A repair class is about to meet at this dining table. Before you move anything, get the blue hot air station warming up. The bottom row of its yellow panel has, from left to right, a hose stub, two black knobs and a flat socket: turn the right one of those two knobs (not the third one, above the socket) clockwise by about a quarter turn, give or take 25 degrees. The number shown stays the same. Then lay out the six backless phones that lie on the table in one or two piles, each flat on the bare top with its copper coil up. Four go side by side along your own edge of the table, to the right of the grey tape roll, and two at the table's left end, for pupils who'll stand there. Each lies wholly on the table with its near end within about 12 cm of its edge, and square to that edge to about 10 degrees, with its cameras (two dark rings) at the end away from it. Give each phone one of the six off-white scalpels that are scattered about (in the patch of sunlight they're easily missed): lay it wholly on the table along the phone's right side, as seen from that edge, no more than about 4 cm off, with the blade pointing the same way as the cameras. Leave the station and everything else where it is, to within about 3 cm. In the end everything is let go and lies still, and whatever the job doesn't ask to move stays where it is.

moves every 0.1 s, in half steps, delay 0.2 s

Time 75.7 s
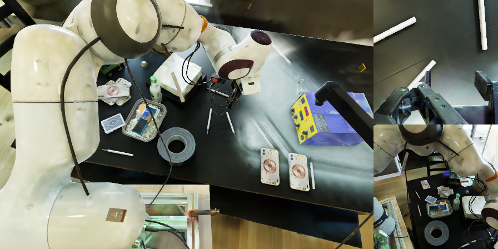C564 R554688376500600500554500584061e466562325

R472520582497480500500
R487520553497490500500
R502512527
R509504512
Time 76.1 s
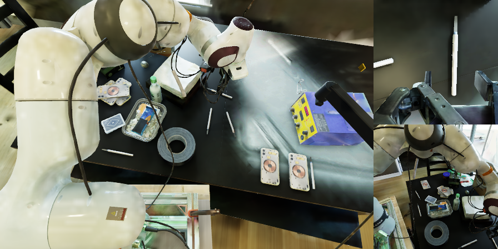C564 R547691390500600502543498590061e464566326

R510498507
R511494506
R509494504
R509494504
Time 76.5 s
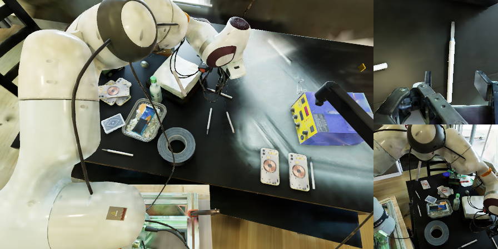C564 R546692392501600501541499591061e464568327

R510494503
R509496502
R506500499
hold
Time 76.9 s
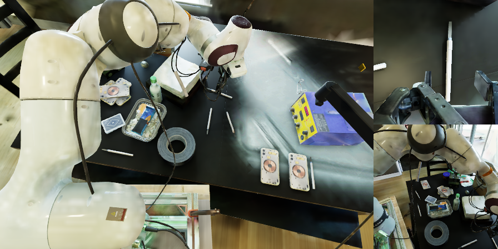C564 R547691392500600501542499591061e464569327

hold
hold
hold
hold
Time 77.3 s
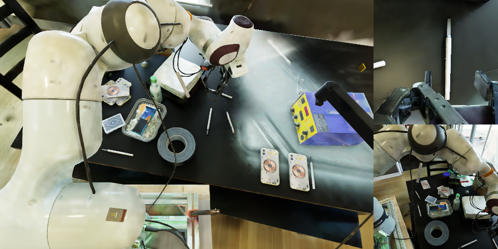C564 R548692392500600500542500591061e465569327

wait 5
R497512500
R497524498
R497536498
R498542499
R500542503
R505536506
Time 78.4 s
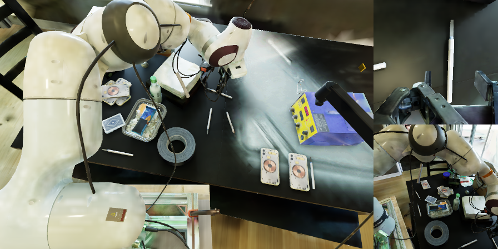C564 R547695391499600499542502591061e465571328

R507532510
R507524513
R509524514506502499500
R509524514507502500500
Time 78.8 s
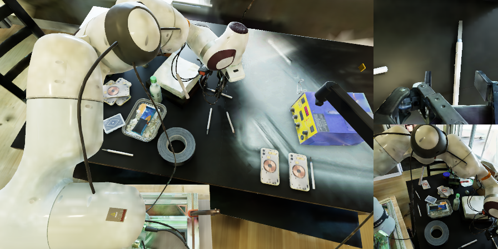C564 R546699390500600497541503591061e465573329

R509524514507502500500
R509522514507502500500
R509516514507502500500
R509512514507502500500
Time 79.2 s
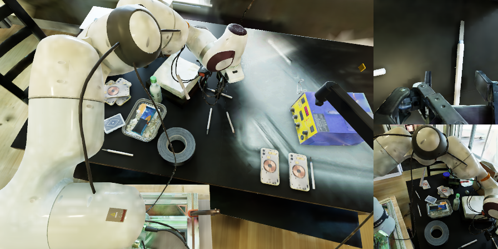C564 R546700390500600496541503591061e465574329

R508510516507502500500
R509510514509502502500
R507510513509502502500
R507510510507502500500
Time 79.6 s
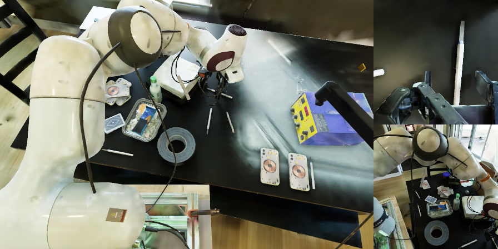C564 R546701391500600496541503591061e465575329

R505506506
R502504504
hold
hold
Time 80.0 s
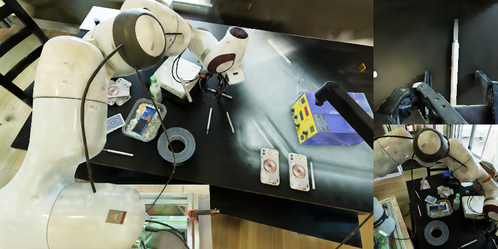C564 R547702392500600499543501590061e467576329

hold
hold
hold
R498498499500500500460
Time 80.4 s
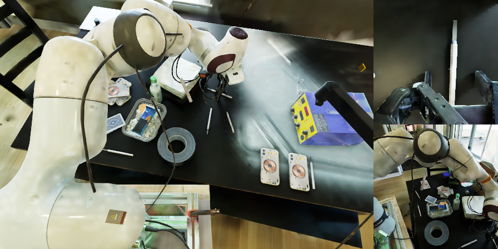C564 R547702392500600500542500591061e467576329

R498498499500500500460
R500498497500500500460
R500498497500500500460
R498502496499500502463
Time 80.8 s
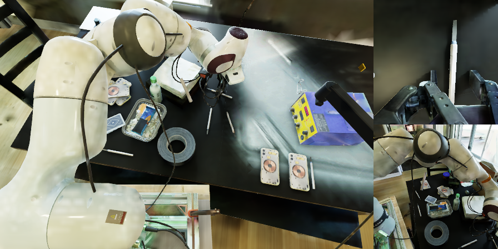C564 R547702393500600500541500591038e467576329

R495498494499500502472
R495498494499500502481
R495498494499500502491
R495498494499502502493
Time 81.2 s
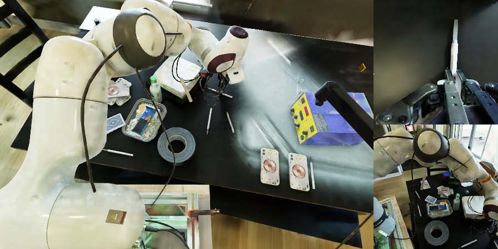C564 R548702393500600500541499591009e467576329

R495498494499502502493
R495498494499502502493
R495498494
R495498494
R495498494
R495498494
R498478493
R499460492
R519432469499510502493
R537410448500520500493
R557418410500534500493
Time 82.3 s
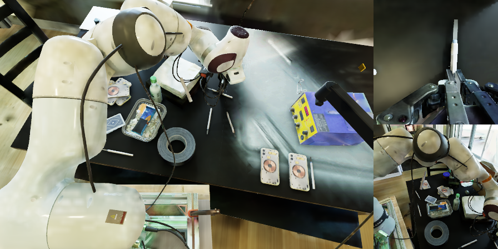C564 R548700391500600500542500591008e467573328

R568436381500546500493
R574460360499554502493
R576476354500558503493
R580484357502560501493
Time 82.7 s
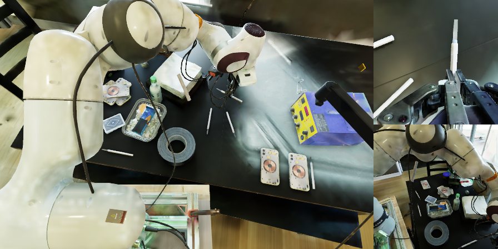C564 R558691379501600499556500583008e468567326

R583484362503560500493
R585484366503560500493
R587484370504560498493
R589486371504560498493
